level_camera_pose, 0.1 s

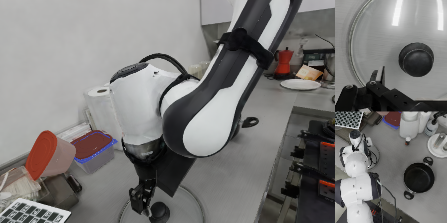R -67 391 278, 2 100 1, -56 2 -83, 84. Camera 484, -5 44 89, 99 11 0
R483598319502600501444502417084

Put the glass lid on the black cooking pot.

R481604319500600500444500417084
